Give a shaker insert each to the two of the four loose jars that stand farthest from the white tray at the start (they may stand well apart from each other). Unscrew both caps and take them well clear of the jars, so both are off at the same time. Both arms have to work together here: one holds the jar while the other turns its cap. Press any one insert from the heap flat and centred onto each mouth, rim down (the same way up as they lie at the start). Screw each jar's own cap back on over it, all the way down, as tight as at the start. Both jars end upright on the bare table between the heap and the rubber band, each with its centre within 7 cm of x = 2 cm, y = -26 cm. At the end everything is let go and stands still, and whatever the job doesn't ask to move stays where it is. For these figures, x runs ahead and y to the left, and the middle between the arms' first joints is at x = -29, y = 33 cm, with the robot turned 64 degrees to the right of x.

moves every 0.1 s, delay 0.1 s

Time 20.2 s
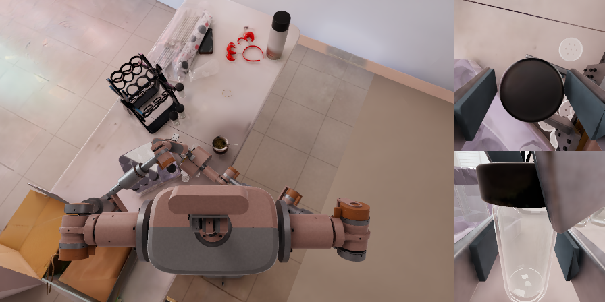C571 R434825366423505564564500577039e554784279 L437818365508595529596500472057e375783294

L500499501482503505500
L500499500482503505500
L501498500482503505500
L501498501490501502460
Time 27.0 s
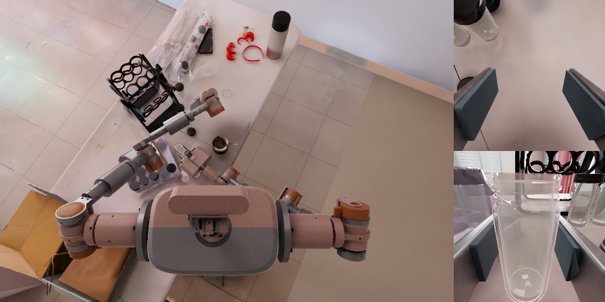C571 R434825366423505564564501577039e554784279 L463808413479592532573493568055e417745336

hold
R500500500500500500522
R500500500500500500522
R500500500500500500515
hold
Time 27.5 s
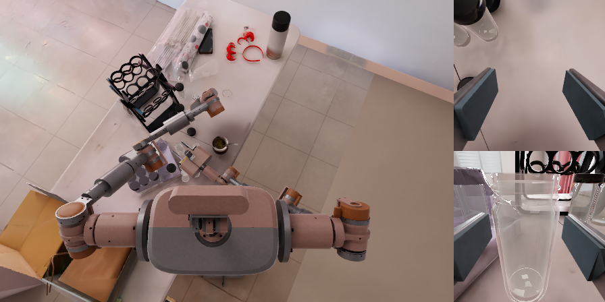C571 R434825366423505564564501577061e555784279 L463808413479592532573493568055e417745336

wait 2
R504496496
R509493492
R520483485
R529478477
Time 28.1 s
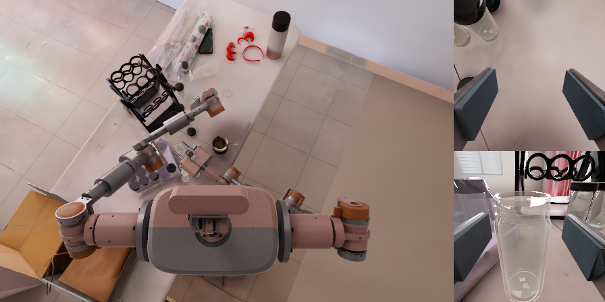C571 R438820363423505564564499577061e559786273 L463808413479592532573493568055e417745336

R529481481500509501500
R526485488500517501500
R514493494498512502500
R504498498498504502500
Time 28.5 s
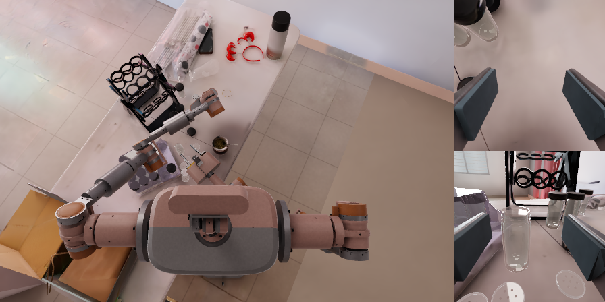C571 R447815356433504574575500567061e562789256 L463808413479592532573493568055e417745336

hold
hold
hold
R513507495500503500500e504501488
R543520483500509500500e513500463
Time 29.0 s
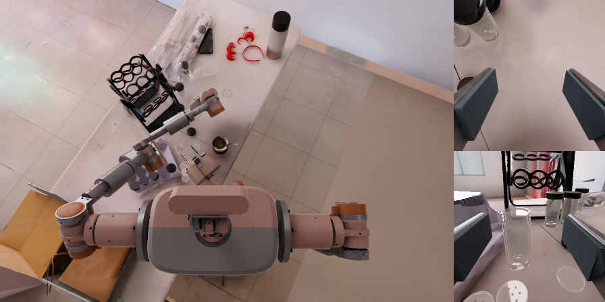C571 R449814357435503576576500565061e562789249 L463808413479592532573493568055e417745336

R567531473499513500500e520498444
R558528474498511500500e517496452
R528513487499505500500e508497478
R506504495
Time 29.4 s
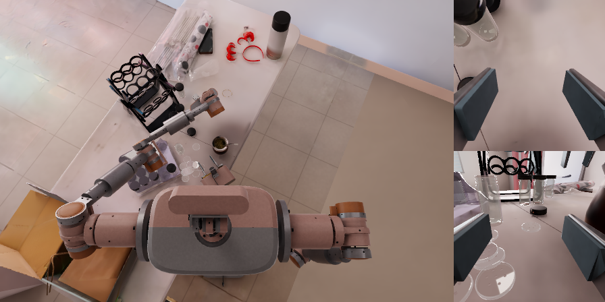C571 R470825347446506584584501554061e567788235 L463808413479592532573493568055e417745336

hold
hold
hold
L495502505502500502500e499500500
L483507518507500506500e497502500
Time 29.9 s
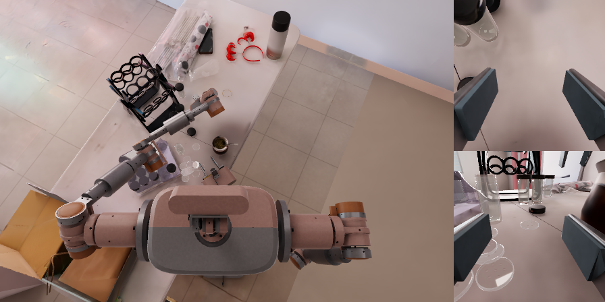C571 R470825347446505584584500554061e567788234 L462809414478592532573494568055e416746336

L468511532514501512500e495505499
L458512542518503517500e493507498
L457510546520507519500e493508497
L462505544520510520500e491509497
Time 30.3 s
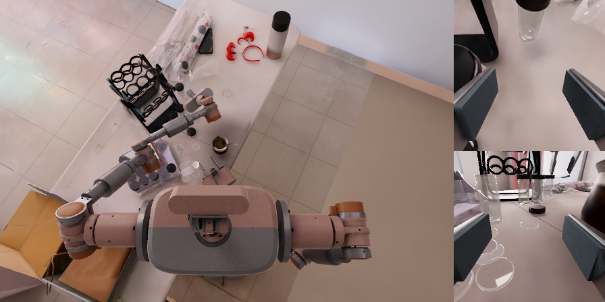C571 R470825347446505584584500554061e567788234 L447813431463574556578492563055e414748335

L469503537517511519500e492508497
L479501527512511515500e494506498
L489501515507508510500e495504498
L496501505502503504500e499502499
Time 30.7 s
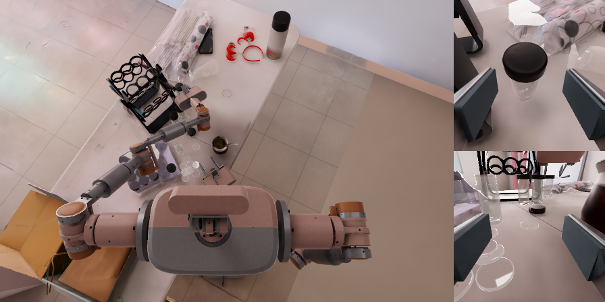C571 R470825347446505584584500554061e567788234 L438813443458553574587499550055e412750334

hold
hold
hold
hold
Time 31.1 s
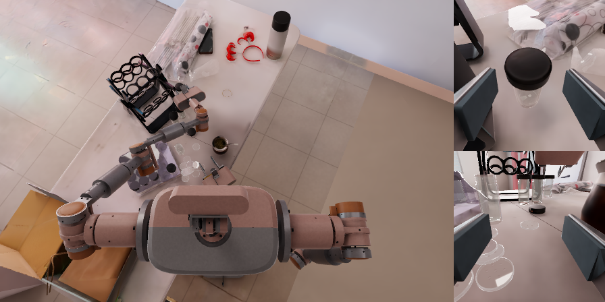C571 R470825347446505584584500554061e567788234 L437814443458552574587500550055e412751334

L499500501
L499501502
L499501502
L499501502e505509492
L499501502e506511491
L498504500
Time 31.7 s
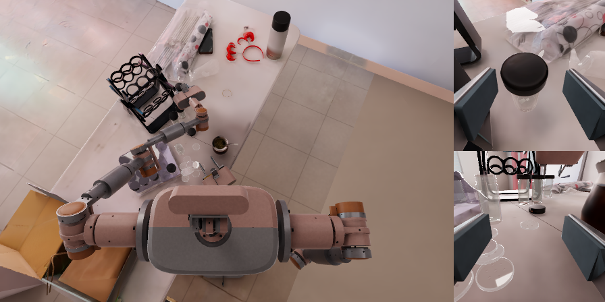C571 R470825347446505584584500554061e567788234 L437813444458552574587499549055e413752333

L498503501
L499501501
L499501501e505506494
L498501502e506507493
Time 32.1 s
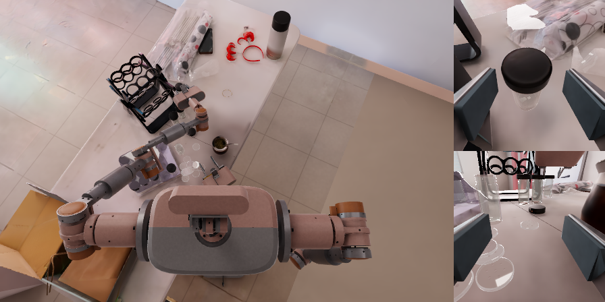C571 R470825347446505584584500554061e567788234 L437814445458552575587500549055e414753331

L499503500
L499503501
L499502502
L498501502
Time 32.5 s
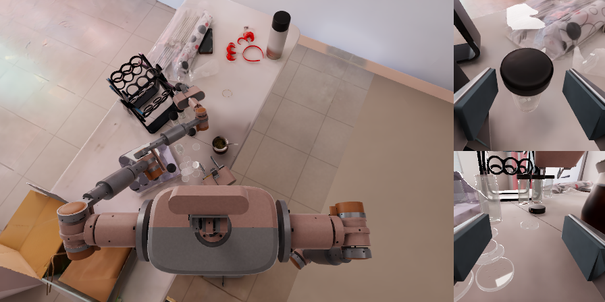C571 R470825347446505584584500554061e567788234 L436816445458553574587500549055e415754330

L499500502
L499501502
L499501502
hold
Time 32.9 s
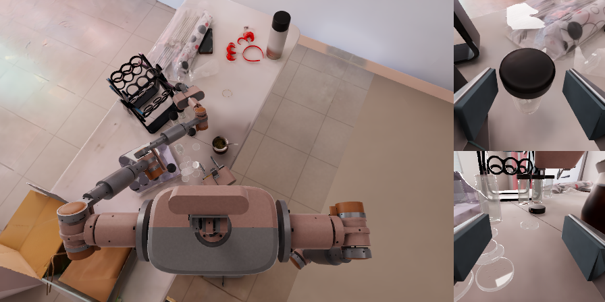C571 R470825347446505584584500554061e567788234 L436816446458553574587500549055e416753330

L499500501
L499501502
L498501502
L498501502e501503498
